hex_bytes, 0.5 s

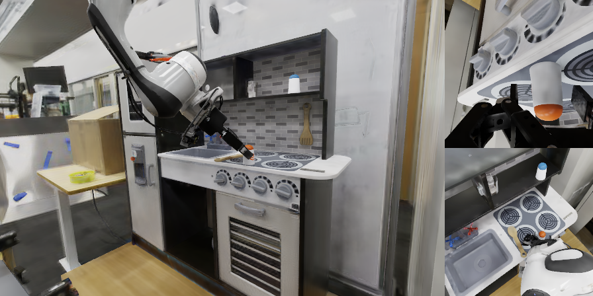R 72 113 639, 72 70 1, -1 0 100, 62. Camera 146, 0 15 99, 100 3 0

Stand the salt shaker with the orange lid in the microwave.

7F97F48037F9805807E86
